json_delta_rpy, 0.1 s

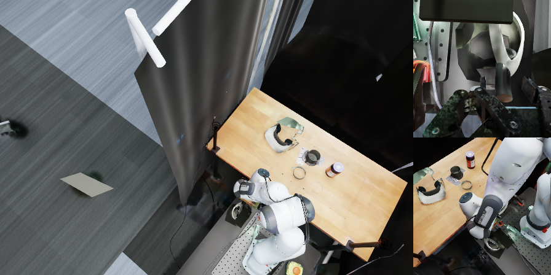R 142 271 28, -36 -4 -93, -9 100 -1, 55. Camera -253 241 1870, 28 25 -93, 66 -75 0

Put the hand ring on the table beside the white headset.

{"arm": {"grip": 0.64}}
